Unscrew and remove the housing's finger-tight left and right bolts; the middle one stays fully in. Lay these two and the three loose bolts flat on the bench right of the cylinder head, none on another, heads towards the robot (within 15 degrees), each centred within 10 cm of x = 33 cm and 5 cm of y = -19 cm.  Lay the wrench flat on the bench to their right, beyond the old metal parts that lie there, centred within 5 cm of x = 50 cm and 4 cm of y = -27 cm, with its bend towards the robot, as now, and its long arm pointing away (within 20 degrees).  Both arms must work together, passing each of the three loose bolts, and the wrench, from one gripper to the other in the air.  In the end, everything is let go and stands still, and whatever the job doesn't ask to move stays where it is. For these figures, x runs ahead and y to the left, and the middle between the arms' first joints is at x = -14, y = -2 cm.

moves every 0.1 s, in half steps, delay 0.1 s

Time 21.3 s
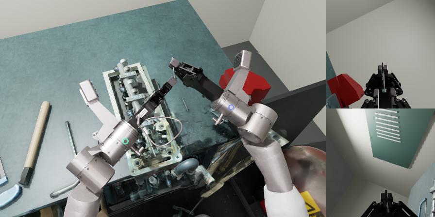C558 R505606351418466546483591537004e587669257 L506612339565483574521410461022e444664223

R523570522510516443497 L404554465497492543500
R526584525512518433497 L398560463496492547500
R529590527512520428497 L394562463495494548500
R526588525512518428497 L396564462494494550500e442460439
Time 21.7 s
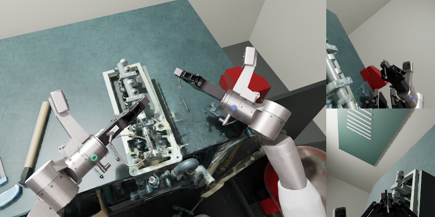C558 R509623357417499555527587542004e596667261 L487622331564504577547419464022e429658212

R526586525512518428497 L398566463496492551500e450460437
R526586525512518428497 L405566462496492551500
R525584523511516430497 L416572462493490552500
R523582522510516432497 L424574464492490549500
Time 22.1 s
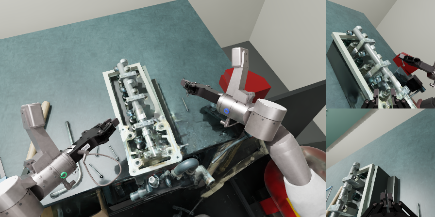C558 R516642363435535568572557540004e603663268 L467635324553529580576442470022e419650200

R524580525509516434497 L440582463491488551500
R525578523510514436497 L448588464491486556500e476454449
R524566520509510449497 L462590464491486556500e484464459
R522558515505508456497 L466596464491486556500
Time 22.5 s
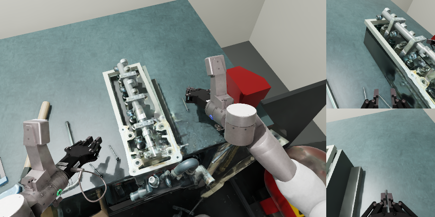C558 R522658368465553577594515532004e602660275 L453651318529549582595475482022e414642190

R514530509502506477497 L488580483493492539500
R497508501 L504564502493496523500
L503532508497498512500
L505512503
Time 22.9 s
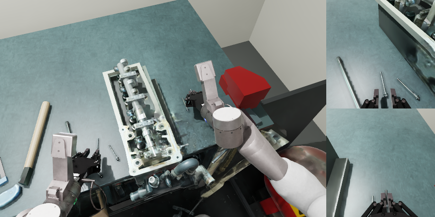C558 R525664370476556579596500529004e601660277 L450665316510557582599500488022e414641189

hold
hold
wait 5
R500508500 L499508506500484500500
R500516500 L498516510500466500500
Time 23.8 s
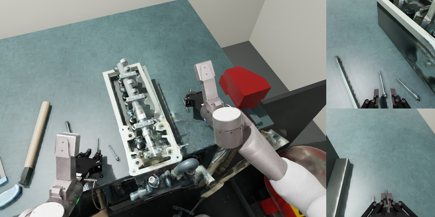C558 R524664370476556579596501529004e601660277 L449666317507557582600501491022e415643190

R501524498 L514522509500478496500
R503526499 L518526509501492494500
R503524499 L502520505
R503524499 L503514499
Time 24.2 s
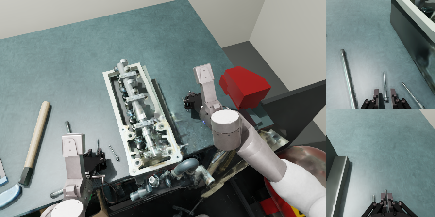C558 R524667370475556579596501529004e602660276 L449670319496557582600500505022e422652194

R503516499501500498514 L501506498500500500479
R504510497499500497513 L503504499500500500479
R502506496498498499511 L503502499498500499489
L503502499498500499492e493494501
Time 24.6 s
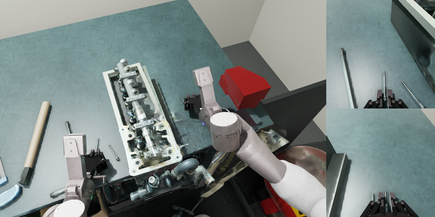C558 R524669370476556579596500529013e603660276 L449671319495557582600500505010e423652193

L501502498500500500492e491492500
L501502498500502500492
hold
hold
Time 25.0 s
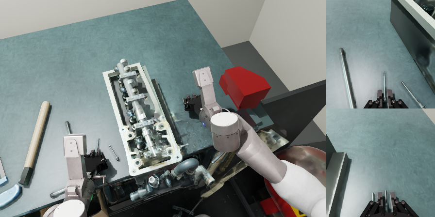C558 R524670370475556579596500529014e603660276 L450671319496557582600500505010e422651194

hold
hold
hold
hold
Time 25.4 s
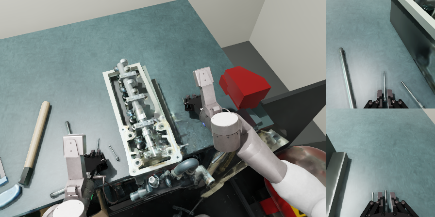C558 R524670370475556579596500530014e603660276 L450671319496557582600500505010e422651194

R499476497500500504507 L498478504
R498454495500498509507 L498456508501500498492
R493432481499494535505 L517422521509498476492
R488426465497490558500 L536398532514496456492
R496430456495488566500 L544384539519494447492
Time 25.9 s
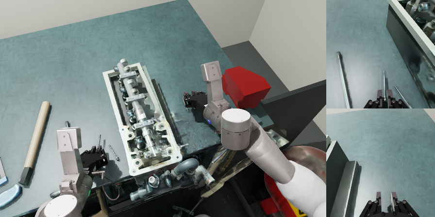C558 R522660366462551577592518533019e605660273 L453663320503557582599487505010e424654198

R498434453494488568500 L548378543521494441492e534530558
R499432455494490568500 L555382542521496441492e533524556
R497434454492488567500 L556388540522498444492
R494434457493488565500 L566402534522502449492
